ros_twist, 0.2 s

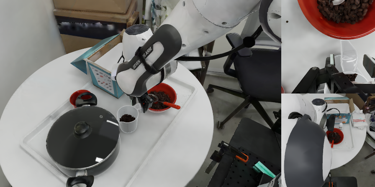R 538 -47 79, -3 1 -100, -98 17 3, 54. Camera 221 381 749, 39 -54 -74, -81 -58 0

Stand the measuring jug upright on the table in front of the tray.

twist: {linear: {x: 0.001, y: 0.000, z: -0.019}, angular: {x: 0.00, y: 0.00, z: 0.00}}
gripper: {position: 0.054}
